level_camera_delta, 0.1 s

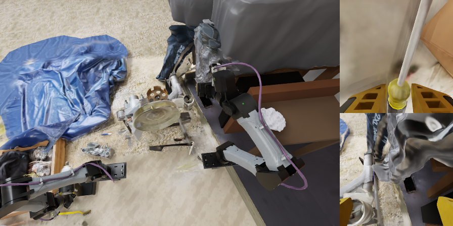R 174 600 467, -8 55 83, 99 -1 11, 93. L -621 1089 37, -17 96 24, -84 -27 48, 24. Camera 1107, -2 88 47, 100 2 0

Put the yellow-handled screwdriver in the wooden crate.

R500500500500500500500 L502478498502498499476
